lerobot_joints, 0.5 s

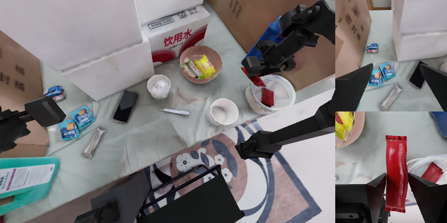R joints -29 99 84 -77 -5 -15, 272 -447 141, 2 8 -100, -25 -96 -8, 38. L joints -1 70 73 -43 0 1, 354 305 287, 77 -2 -64, -2 -100 0, 86. Camera 117 20 594, 30 -12 -95, -37 -93 0
{"right_j1.pos": -29.5, "right_j2.pos": 98.6, "right_j3.pos": 84.4, "right_j4.pos": -77.2, "right_j5.pos": -4.6, "right_j6.pos": -14.6, "right_grip.pos": 45, "left_j1.pos": -0.6, "left_j2.pos": 70.0, "left_j3.pos": 73.3, "left_j4.pos": -43.4, "left_j5.pos": 0.4, "left_j6.pos": 0.5, "left_grip.pos": 100}

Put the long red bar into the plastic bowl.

{"right_j1.pos": -49.0, "right_j2.pos": 97.4, "right_j3.pos": 84.5, "right_j4.pos": -80.4, "right_j5.pos": -1.1, "right_j6.pos": -2.5, "right_grip.pos": 43, "left_j1.pos": -0.6, "left_j2.pos": 70.0, "left_j3.pos": 73.3, "left_j4.pos": -43.4, "left_j5.pos": 0.4, "left_j6.pos": 0.5, "left_grip.pos": 100}
